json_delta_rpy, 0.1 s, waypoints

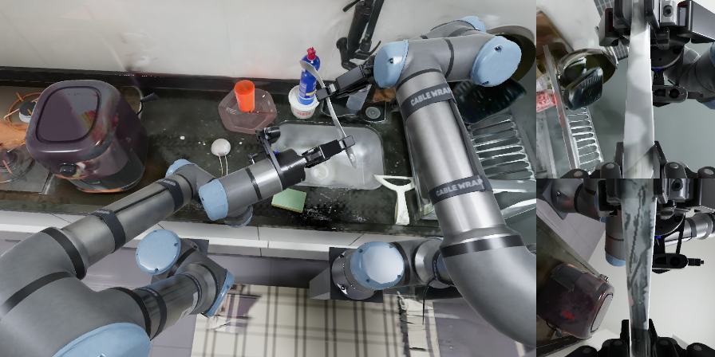R 310 -102 484, -32 91 -26, -44 11 89, 16. L 215 -157 445, 48 -88 2, -32 -15 94, 27. Camera -125 -11 1005, 40 2 -91, 6 -100 0

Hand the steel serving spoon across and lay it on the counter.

{"right": {"position": {"x": 0.0, "y": 0.5, "z": 0.5}, "rotation": {"roll": -0.4, "pitch": 0.1, "yaw": 0.1}, "grip": 0.62}, "left": {"position": {"x": -0.2, "y": -0.9, "z": 0.1}, "rotation": {"roll": 0.1, "pitch": 0.0, "yaw": -0.2}, "grip": 0.00}}
